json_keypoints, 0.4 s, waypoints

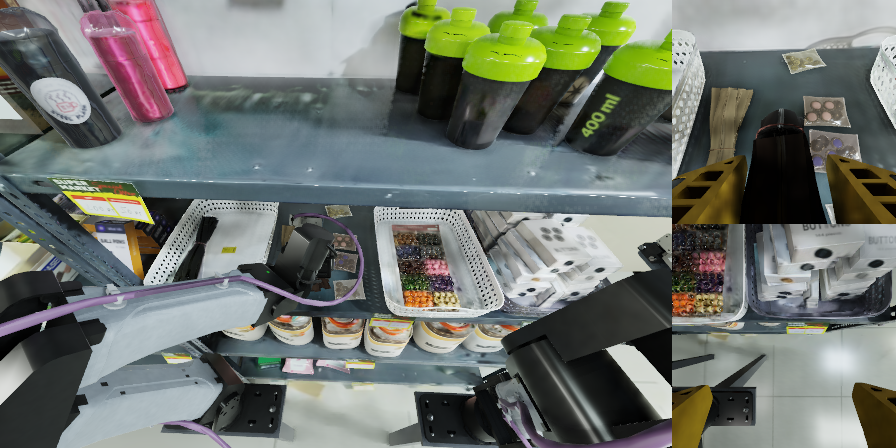R 110 -395 222, 46 0 -89, 2 -100 1, 93. L 302 93 100, 83 -5 -55, -4 -100 3, 51. Camera -57 27 584, 67 2 -74, 4 -100 0
{"right": {"points": [54.1, -395.1, 328.0, 108.3, -338.4, 221.0, 111.1, -451.3, 222.3]}, "left": {"points": [201.4, 99.1, 166.1, 300.0, 57.0, 101.4, 303.2, 128.0, 99.2]}}

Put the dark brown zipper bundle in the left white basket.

{"left": {"points": [185.3, 108.1, 219.0, 305.0, 91.7, 213.7, 305.4, 121.9, 213.9]}}
